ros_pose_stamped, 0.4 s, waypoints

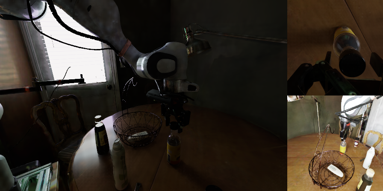R 580 -86 182, -2 0 -100, 0 100 0, 69. Camera 233 -406 466, 51 82 -27, 84 -54 -5
pose: {position: {x: 0.5804, y: -0.0859, z: 0.1822}, orientation: {x: 0.002, y: -1.000, z: 0.001, w: 0.011}}
gripper: {position: 0.0687}

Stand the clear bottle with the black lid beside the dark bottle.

pose: {position: {x: 0.5841, y: -0.0862, z: 0.1807}, orientation: {x: 0.002, y: -1.000, z: 0.002, w: -0.001}}
gripper: {position: 0.0691}
